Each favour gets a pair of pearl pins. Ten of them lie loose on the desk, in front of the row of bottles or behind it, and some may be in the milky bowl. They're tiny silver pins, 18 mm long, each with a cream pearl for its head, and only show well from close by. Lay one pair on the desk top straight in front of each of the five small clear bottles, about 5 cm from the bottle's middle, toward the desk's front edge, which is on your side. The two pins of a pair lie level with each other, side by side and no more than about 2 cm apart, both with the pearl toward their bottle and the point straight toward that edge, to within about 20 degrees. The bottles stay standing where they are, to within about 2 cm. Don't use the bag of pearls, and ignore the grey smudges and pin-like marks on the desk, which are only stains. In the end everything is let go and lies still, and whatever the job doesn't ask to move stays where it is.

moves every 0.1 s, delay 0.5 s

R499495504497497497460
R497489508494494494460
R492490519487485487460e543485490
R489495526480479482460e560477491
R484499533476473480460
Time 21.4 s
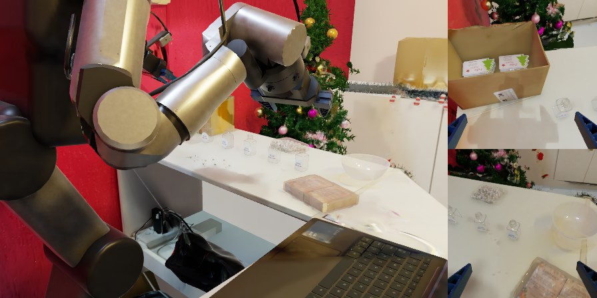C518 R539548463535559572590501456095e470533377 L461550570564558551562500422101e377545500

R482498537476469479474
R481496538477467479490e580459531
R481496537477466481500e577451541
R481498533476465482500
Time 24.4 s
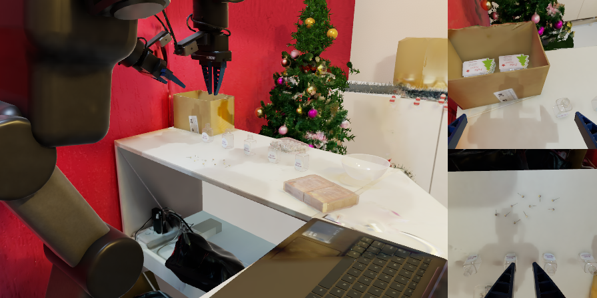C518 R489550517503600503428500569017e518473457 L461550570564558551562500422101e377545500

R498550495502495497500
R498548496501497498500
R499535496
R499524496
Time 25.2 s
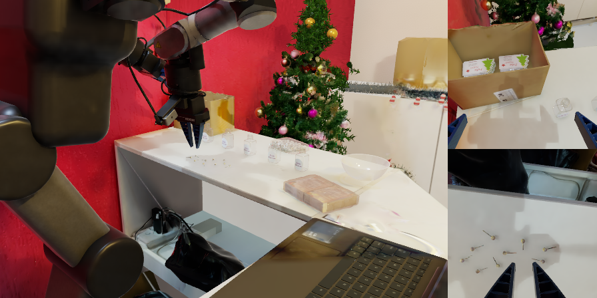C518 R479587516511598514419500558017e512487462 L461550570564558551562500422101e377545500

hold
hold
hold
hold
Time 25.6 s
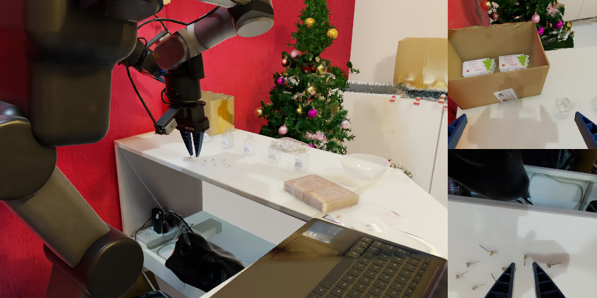C518 R479590516511598514419501559017e511490463 L461550570564558551562500422101e377545500

R500505500
R501511501
R501512500
R501510500
R500506499500500500493
R500504498500500500493
R500502498500500500487
R501502497499500500490
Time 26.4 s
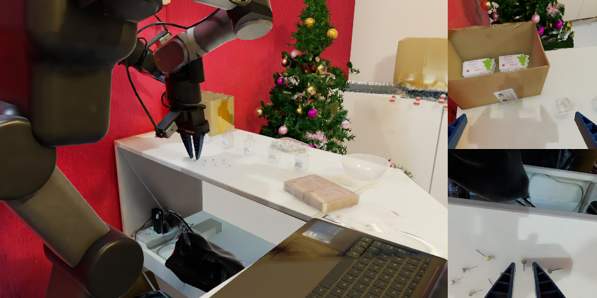C518 R479593516511598514419500559017e511492463 L461550570564558551562500422101e377545500

R502502497
R502502496
R502502496
R502494497
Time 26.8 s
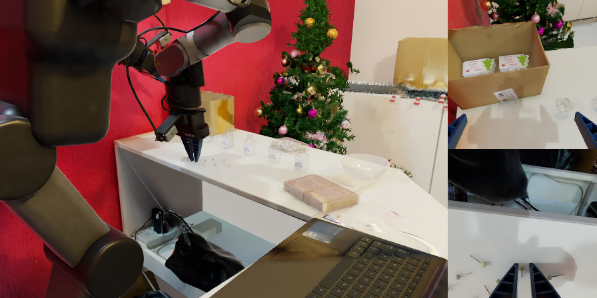C518 R478594517510598515419499558004e510493463 L461550570564558551562500422101e377545500

R502485498
R503482501501506501498
R503484502502513502498e506499494
R514492496502527504498e510506487
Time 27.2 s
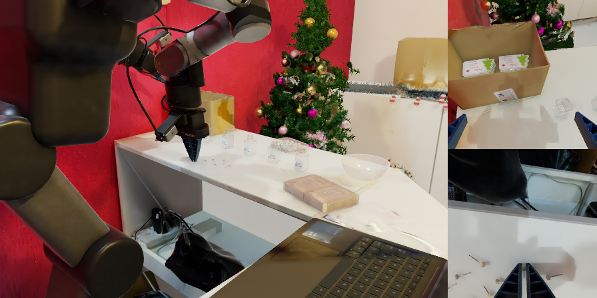C518 R478594517510598515418499558004e510492463 L461550570564558551562500422101e377545500

R521497492502539507498
R538500486502547508498
R547499483502551508498
R554500480501552507498
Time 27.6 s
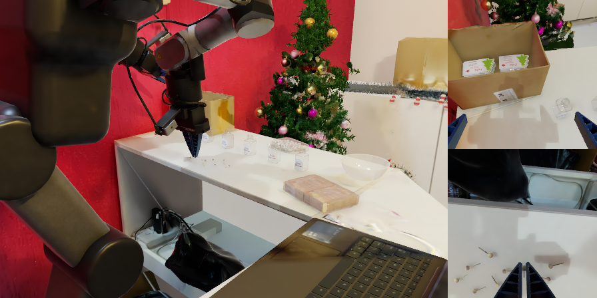C518 R480589516511599514424499565004e513491461 L461550570564558551562500422101e377545500

R555500480501552507498
R557500480501553506498
R556499480501553506498e512507468
R556499480501553506498e509507471
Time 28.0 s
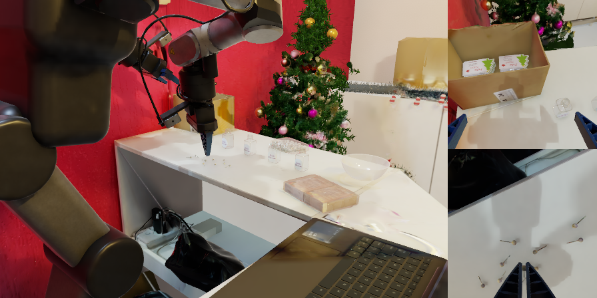C518 R496588510508599510490490599004e520493450 L461550570564558551562500422101e377545500

R556500479501553506498
R551500481500553504498
R545499484500553504498
R530499490499552504498
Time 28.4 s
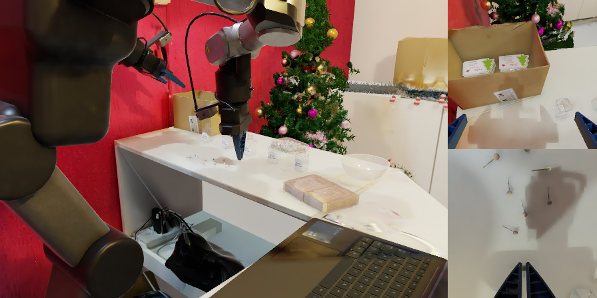C518 R518588501505600507562491578004e526494438 L461550570564558551562500422101e377545500

R520499493499553503498
R507500499499550503498
R502500500499549503498
R499506502499537502498
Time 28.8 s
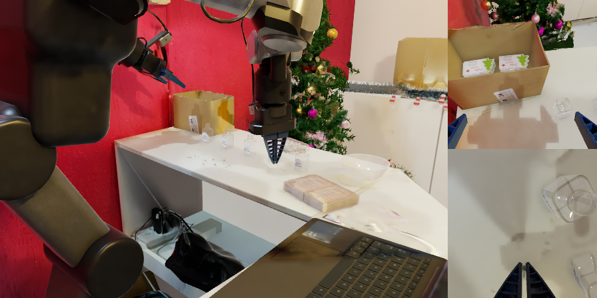C518 R535588495503600504598496522004e527495433 L461550570564558551562500422101e377545500

R500513501499525501498
R499514500499513501498
R499511500500505501498
R500505501
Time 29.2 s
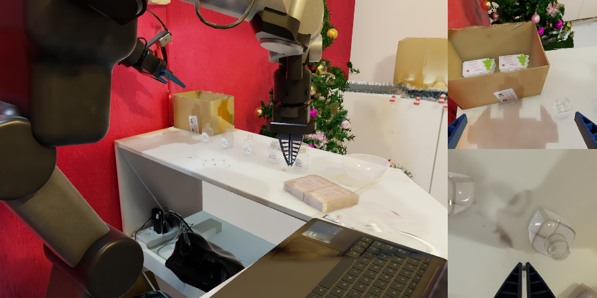C518 R540589493501600501585500448004e527497434 L461550570564558551562500422101e377545500

hold
hold
hold
R499500500500500500514
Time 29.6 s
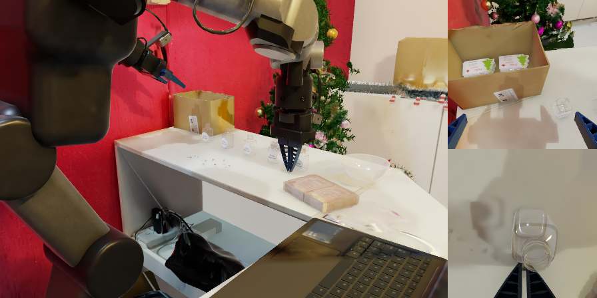C518 R540594493500600500571500430004e525499436 L461550570564558551562500422101e377545500

R499500500500500500507
hold
hold
hold
hold
